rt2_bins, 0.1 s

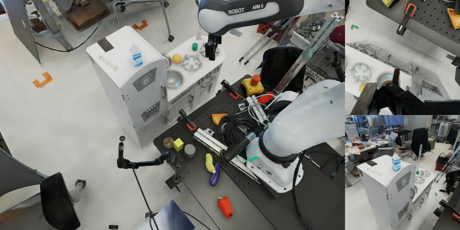R 385 -27 630, -10 -15 -98, -54 84 -7, 79. Camera -15 457 1281, 37 -27 -89, -58 -82 0

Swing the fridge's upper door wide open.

0 132 131 127 129 128 134 41
